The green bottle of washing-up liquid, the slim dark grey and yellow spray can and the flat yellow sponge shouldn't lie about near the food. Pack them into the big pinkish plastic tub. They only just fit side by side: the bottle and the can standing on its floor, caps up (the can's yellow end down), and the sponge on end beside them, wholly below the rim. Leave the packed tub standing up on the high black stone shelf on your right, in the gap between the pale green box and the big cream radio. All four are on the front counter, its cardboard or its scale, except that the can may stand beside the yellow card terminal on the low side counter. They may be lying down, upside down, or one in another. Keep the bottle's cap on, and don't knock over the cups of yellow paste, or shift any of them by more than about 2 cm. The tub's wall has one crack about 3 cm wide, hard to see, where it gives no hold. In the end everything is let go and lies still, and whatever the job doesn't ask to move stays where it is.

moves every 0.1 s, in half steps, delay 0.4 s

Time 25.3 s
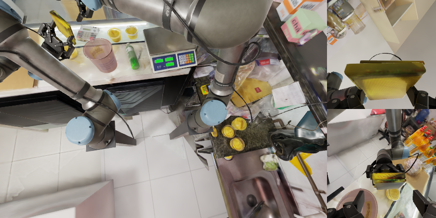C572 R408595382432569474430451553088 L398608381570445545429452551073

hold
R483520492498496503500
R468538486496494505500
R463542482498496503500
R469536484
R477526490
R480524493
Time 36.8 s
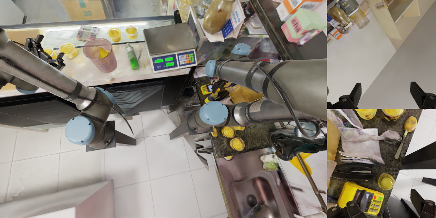C572 R611687346507597476417492445081 L390610359571446544430450552087

L541504548478504579500
L540506547478502579500
L540504547478502579500
L540510547478502579500
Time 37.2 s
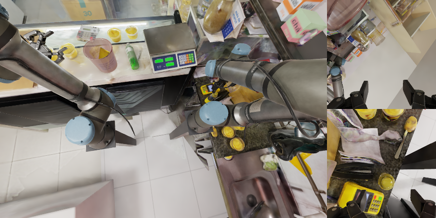C572 R611687346507597476417492445081 L396611366586480547453434558066

L540514547480504577500
L538530543480504577500
L536542542478504579500
L534568541478502579500
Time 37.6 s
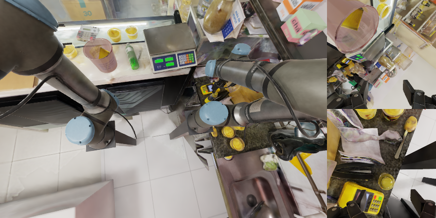C572 R611687346507597476417492445081 L403612375584531544490428569066

L532586541478502579500
L528608533481502568500
L521618528483502560500
L515600516488500539500
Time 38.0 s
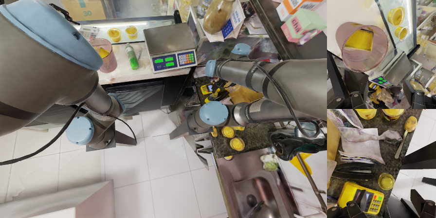C572 R611687346507597476417492445081 L410619383558574535526443578066

L509576512492500527500
L502536504496500512500
L502516501498502506500
hold
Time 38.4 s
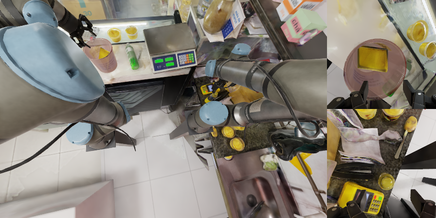C572 R611687346507597476417492445081 L414638389522595524547468583066

hold
hold
hold
L504528505503500500500
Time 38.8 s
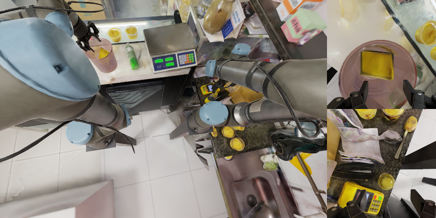C572 R611687346507597476417492445081 L415645390514597522549475583066

L507556510506502499500
L509576514505502496500
L509574514505502496500
L509566514
L510560513
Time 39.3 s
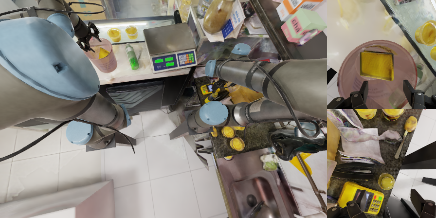C572 R611687346507597476417492445081 L415646390513597522550474583066

L509546512
L507538508
L502520504
L502510501
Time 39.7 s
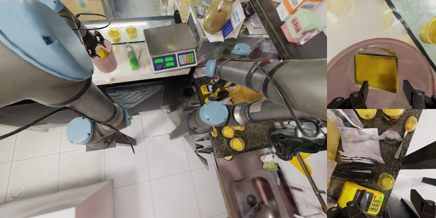C572 R611687346507597476417492445081 L417660393515595525550470581066

hold
hold
L500502503497502500500
L502504507
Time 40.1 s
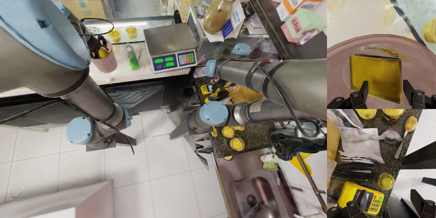C572 R611687346507597476417492445081 L418666395516595525550470581066

L504508508
L502514507
L501516506499500502500
L502518504
L503514502496500502500
L500510503
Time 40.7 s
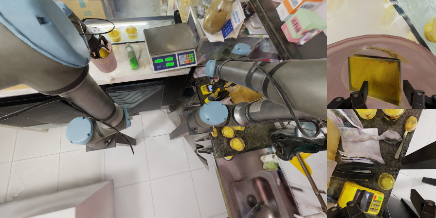C572 R611687346507597476417492445081 L419667396516596524551471581066

L500508500
L498508499
L498506496
L496504495
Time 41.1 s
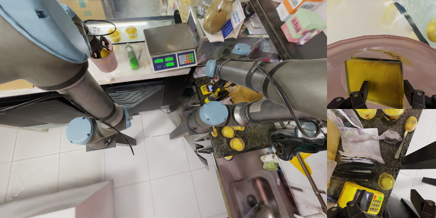C572 R611687346507597476417492445081 L419670396515596523551473581066

L496496492496500502500
L494490491494500505500
L493484490491500506500
L492484491491500506500
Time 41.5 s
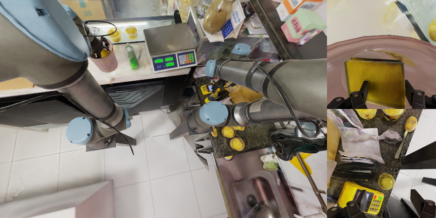C572 R611687346507597476417492445081 L419671396515596522551473582066

L492484491491500506500
L493484490491502508500
L493486490490502507500
L493486490490500507500
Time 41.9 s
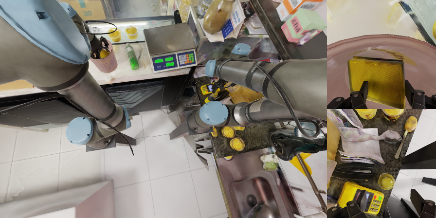C572 R611687346507597476417492445081 L418670394512598518552478583066

L493488490490500507500
L494490488490500507500
L493488490490500507500
L493490490490500507500
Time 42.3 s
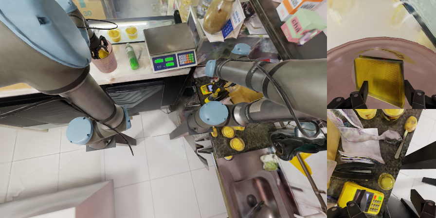C572 R611687346507597476417492445081 L416667392508599511554486583066

L493490490490500507500
L493494490491502506500
L493494492492500504500
L495496494492500504500
